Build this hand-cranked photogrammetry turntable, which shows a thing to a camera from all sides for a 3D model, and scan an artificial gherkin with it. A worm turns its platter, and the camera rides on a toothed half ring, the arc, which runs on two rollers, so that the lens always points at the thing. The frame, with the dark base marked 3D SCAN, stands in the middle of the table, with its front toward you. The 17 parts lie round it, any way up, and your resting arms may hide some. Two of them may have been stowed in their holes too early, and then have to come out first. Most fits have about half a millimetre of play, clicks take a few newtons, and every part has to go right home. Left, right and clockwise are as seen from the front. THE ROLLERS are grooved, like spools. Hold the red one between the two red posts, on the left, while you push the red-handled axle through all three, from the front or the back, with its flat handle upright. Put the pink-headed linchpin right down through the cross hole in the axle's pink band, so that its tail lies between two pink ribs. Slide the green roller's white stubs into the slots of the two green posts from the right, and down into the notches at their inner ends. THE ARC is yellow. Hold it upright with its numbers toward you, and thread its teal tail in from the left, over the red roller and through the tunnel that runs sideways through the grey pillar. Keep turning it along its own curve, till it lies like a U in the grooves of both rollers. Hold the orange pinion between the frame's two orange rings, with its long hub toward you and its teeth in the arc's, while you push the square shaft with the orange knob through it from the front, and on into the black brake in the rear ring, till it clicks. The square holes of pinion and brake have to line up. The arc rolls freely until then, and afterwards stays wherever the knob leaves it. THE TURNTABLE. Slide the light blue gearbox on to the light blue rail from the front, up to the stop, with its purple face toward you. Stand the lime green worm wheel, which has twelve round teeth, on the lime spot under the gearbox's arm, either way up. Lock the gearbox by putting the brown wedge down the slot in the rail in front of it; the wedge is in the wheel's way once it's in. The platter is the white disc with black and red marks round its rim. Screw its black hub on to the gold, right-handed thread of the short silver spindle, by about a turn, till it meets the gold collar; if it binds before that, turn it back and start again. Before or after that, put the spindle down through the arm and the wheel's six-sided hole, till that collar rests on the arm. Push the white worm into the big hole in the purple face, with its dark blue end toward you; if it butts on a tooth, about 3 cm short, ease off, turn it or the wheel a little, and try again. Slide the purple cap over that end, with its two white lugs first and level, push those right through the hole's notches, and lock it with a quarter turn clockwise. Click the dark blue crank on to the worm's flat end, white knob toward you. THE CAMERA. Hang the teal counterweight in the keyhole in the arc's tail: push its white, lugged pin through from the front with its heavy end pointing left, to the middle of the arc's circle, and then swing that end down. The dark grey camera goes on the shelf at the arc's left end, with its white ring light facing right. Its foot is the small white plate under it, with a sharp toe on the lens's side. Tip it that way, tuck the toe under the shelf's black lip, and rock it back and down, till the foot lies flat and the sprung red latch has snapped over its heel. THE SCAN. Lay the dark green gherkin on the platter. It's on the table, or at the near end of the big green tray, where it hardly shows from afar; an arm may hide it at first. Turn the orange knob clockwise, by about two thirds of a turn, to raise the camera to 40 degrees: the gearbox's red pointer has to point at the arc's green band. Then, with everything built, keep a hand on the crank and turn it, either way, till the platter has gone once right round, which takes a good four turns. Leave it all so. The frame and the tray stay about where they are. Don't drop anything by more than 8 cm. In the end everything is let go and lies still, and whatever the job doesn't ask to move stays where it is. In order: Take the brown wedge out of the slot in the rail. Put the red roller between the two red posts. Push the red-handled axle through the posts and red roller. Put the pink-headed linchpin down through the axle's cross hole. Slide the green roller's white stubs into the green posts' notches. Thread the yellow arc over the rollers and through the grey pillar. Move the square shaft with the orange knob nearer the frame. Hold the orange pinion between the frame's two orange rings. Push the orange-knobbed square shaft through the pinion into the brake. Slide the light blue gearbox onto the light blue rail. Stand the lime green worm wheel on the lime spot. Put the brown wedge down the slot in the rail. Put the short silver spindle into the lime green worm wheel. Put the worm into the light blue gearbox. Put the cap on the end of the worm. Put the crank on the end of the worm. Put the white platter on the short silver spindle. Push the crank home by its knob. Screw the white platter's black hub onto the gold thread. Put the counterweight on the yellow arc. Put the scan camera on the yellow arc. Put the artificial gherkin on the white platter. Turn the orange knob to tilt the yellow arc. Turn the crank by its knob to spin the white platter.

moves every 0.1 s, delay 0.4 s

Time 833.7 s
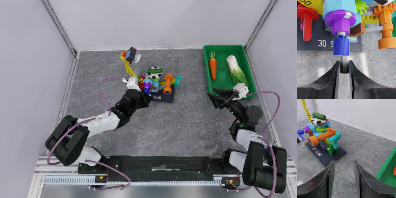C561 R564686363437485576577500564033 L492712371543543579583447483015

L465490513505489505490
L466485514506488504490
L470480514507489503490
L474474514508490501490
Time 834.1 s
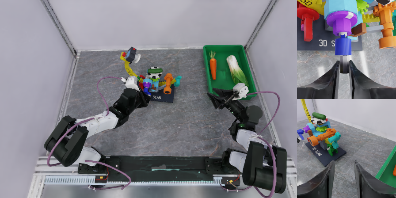C561 R564686363437485576577500564033 L491712371545544578583446482015

L478471514509491501490
L482468514510493499490
L487465514510494499490
L490463514510495498490
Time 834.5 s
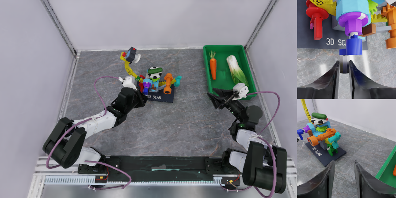C561 R564686363437485576577500564033 L487713372542547578585449486015

L493462513510496497490
L496460513511497496490
L500458512511498496490
L503457511511499495490
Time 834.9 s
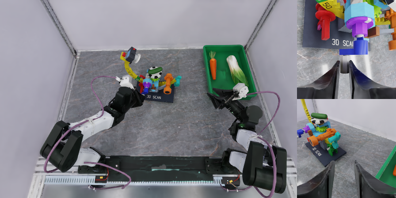C561 R564686363437485576577500564033 L484711372539548579586450488015

L504456511511499494490
L505457511512499494490
L509456510512500493490
L512456509512501493490
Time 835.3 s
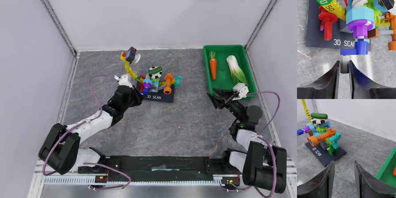C561 R564686363437485576577500564033 L482709372537550579587451489015

L515456508511502492490
L517456507511502492490
L521458506511503492490
L524460504510503492490
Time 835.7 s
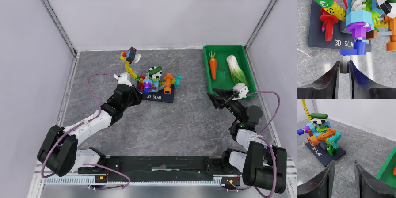C561 R564686363437485576577500564033 L482707372536550579587452490015

L525467502508504492490
L515480502505500495490
L508485504504498497490
L510486502504498497490
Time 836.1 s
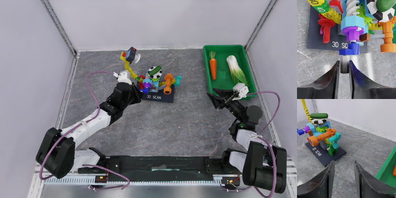C561 R564686363437485576577500564033 L486699372541545579585450485015

L512488501503498497490
L511488500503498497490
L512490499502498497490
L512493498502499497490
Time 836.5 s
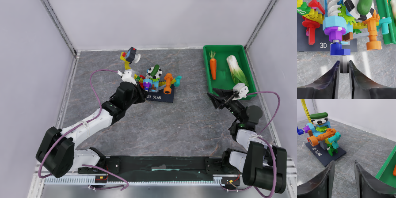C561 R564686363437485576577500564033 L490699371542545579585450483015

L514495497501499497490
L514496497
L513498497500500497490
L511500498
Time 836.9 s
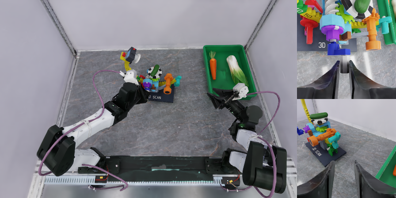C561 R564686363437485576577500564033 L491699370540545580586451484015

L511502498501500498490
L511503498
L511506498500499498490
L510508497
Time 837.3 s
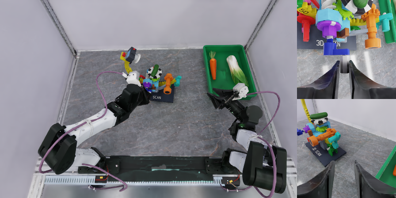C561 R564686363437485576577500564033 L493701369540547579586452485015

L509510497500499498490
L508511496
L507513496500500499490
L507515496
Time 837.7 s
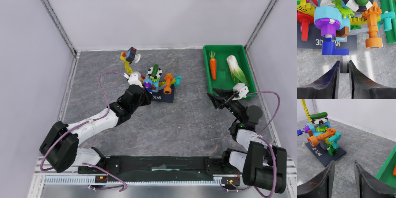C561 R564686363437485576577500564033 L494703369538547579587453486015

L506518496499500499490
L505518496
L503519496499500499490
L501520497
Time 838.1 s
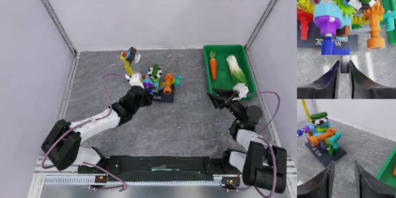C561 R564686363437485576577500564033 L495705369537548580588454487015

L500522497499500500490
L498523498498499501490
L498521497
L496522497
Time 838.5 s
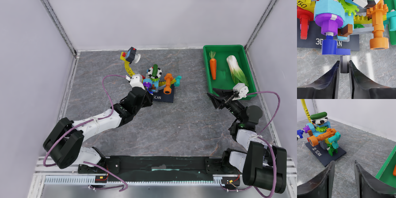C561 R564686363437485576577500564033 L495707370536547580588453488015

L494525497498499502490
L491527498498499502490
L490529499497499503490
L487528499497499503490
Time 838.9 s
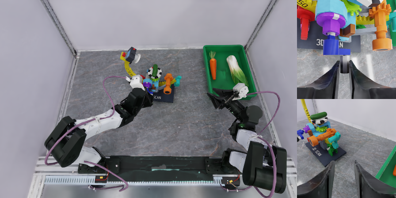C561 R564686363437485576577500564033 L495708370536546581588453488015

L485527500497498503490
L482527500497498503490
L481528501496498504490
L479527502496498505490
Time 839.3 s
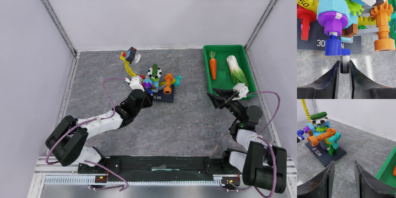C561 R564686363437485576577500564033 L495710371536544582587452488015

L477525503497497506490
L476523504498496506490
L474522505498495506490
L472520506499494506490
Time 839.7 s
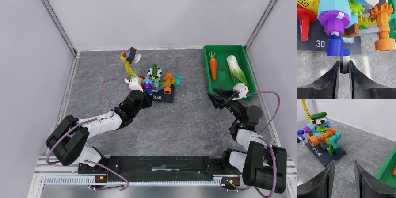C561 R564686363437485576577500564033 L494711371538543582585450487015

L473519506499494507490
L474519506499493507490
L475518505499493507490
L475518506499493507490
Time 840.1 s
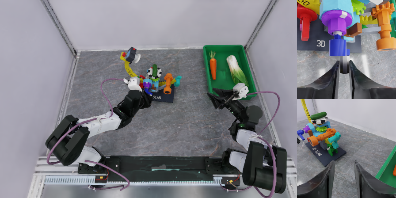C561 R564686363437485576577500564033 L494711371541543581584448485015

L475518506499492507490
L475518506499492508490
L475518505499492508490
L475518505499492508490
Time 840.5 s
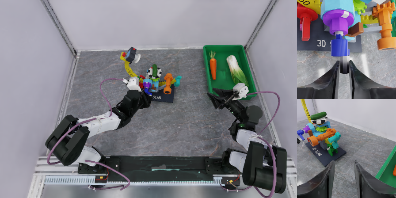C561 R564686363437485576577500564033 L494712371542542581584448484015

L473515507499492507490
L471512508500492506490
L471507509500492505490
L474502509501492504490
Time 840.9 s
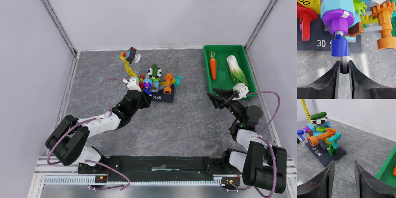C561 R564686363437485576577500564033 L493712371542542580584448484015

L475498509501492504490
L475494510502492503490
L475490511503492502490
L476487511503492502490
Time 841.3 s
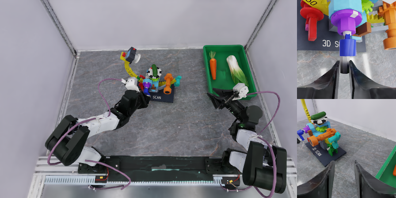C561 R564686363437485576577500564033 L490713372541543580585449484015

L479483511504492501490
L481479512505492500490
L484476512506493499490
L486475512506494498490
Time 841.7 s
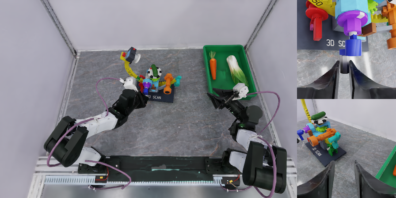C561 R564686363437485576577500564033 L488714372541545579585450484015

L489472512506495498490
L491469511506495497490
L493466512507496497490
L495465512507496497490
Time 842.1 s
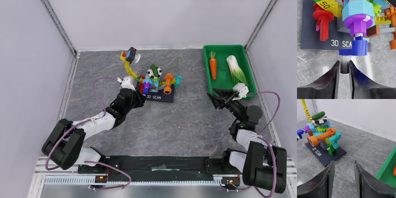C561 R564686363437485576577500564033 L485712372539545580586451486015

L498463511508497496490
L501461510508498496490
L503459510508498495490
L505457509509499495490
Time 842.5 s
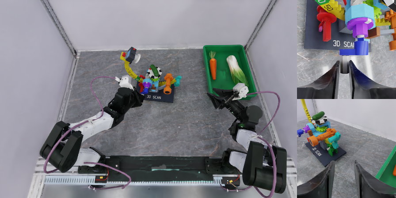C561 R564686363437485576577500564033 L483711372539546580586451487015

L508456509509499494490
L510454508510500493490
L513452508510500493490
L514452508510501492490
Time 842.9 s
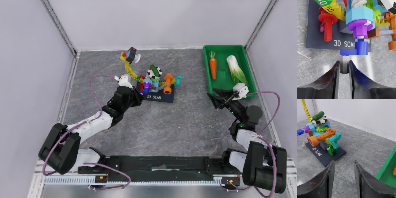C561 R564686363437485576577500564033 L482709372538548579587452488015

L516452507510501492490
L520452506510502492490
L523451504510502491490
L525451504510503491490
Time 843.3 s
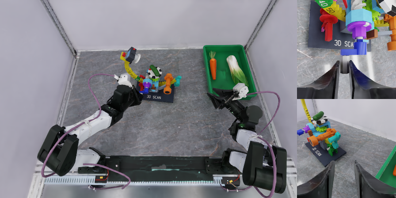C561 R564686363437485576577500564033 L482708372537549579587453489015

L528455502510503490490
L531458500509504490490
L533462499508505490490
L534463498508505489490
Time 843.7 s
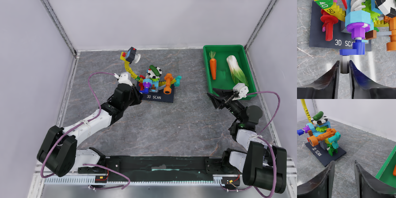C561 R564686363437485576577500564033 L482706372534551579589455491015

L535466499507506488490
L537469499507506488490
L538472499506506488490
L540474499506505488490
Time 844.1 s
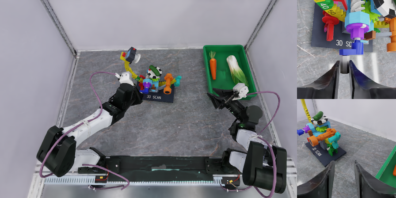C561 R564686363437485576577500564033 L482705371530551580591459492015

L541475500505506487490
L541474500505507486490
L541471500505508484490
L540467499506508484490
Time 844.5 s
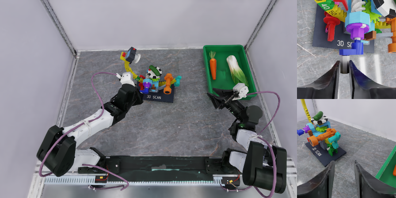C561 R564686363437485576577500564033 L482706371527552581592462494015

L539464499507508483490
L539464499507508484490
L539464499507509483490
L539464499507509483490
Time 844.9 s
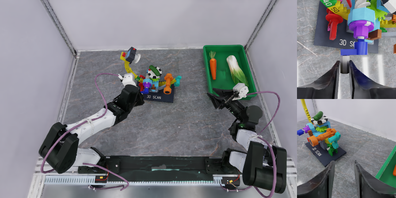C561 R564686363437485576577500564033 L482708371524553581593464496015

L539464499507509483490
L531471500507508483490
L524479501507508484490
L518486501507508484490
L513490501507508484490
L511490501506507486490
L509491499505507489490
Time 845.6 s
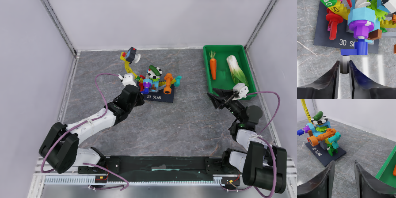C561 R564686363437485576577500564033 L483708371524553581593463496015

L505493499505505492490
L503495499504504494490
L501496498504503495490
L499498498503503497490
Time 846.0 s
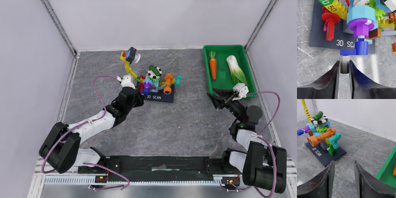C561 R564686363437485576577500564033 L483710372532549581589456491015

L500497497504503506490
L502497496504502514490
L502497496505501522490
L500497497505500527490
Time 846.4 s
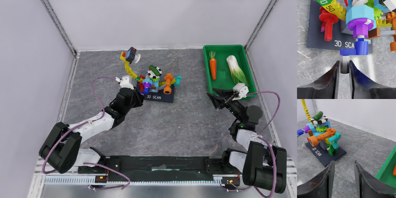C561 R564686363437485576577500564033 L483711372536546582587452489015

L500498498504500529490
L500499497503500529490
L501499497503500529490
L500498497504500529490
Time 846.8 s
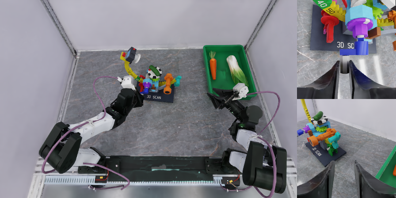C561 R564686363437485576577500564033 L483710372529546584593466486015

L501498496504501530490
L500498496504501530490
L500497496503501530490
L501497496503501530490
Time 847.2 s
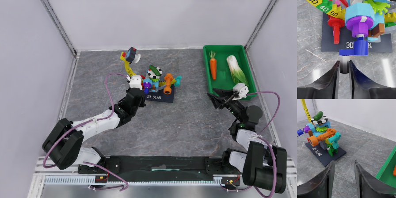C561 R564686363437485576577500564033 L483710372516549586599493486015

L501497495503501530490
L501497495503501531490
L501497495503502531490
L502496494503502531490
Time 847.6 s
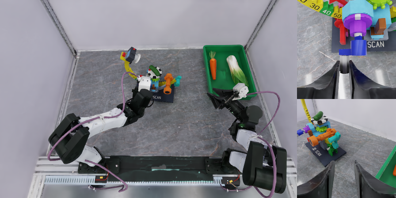C561 R564686363437485576577500564033 L482711373502548588597520487015

L502496494503502531490
L502496494503502531490
L502496494503502532490
L502496494503502532490
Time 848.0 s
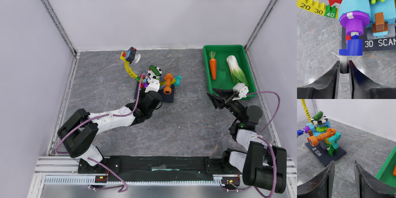C561 R564686363437485576577500564033 L482711373489543589588545489015

L503496494502502524490
L503496494501502516490
L502495494500502509490
L502495494500501506490
